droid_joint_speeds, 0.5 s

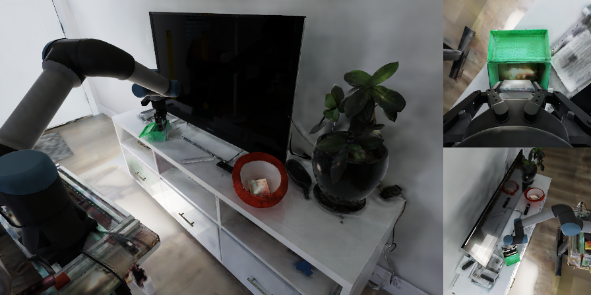R joints -168 -29 61 -122 -90 -102, 759 290 275, -1 -1 -100, 92 40 -1, 74. Camera -174 -625 882, 74 43 -53, 47 -88 -5

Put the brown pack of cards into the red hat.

[-0.01, -0.12, 0.10, 0.02, 0.00, -0.01, 0.60]
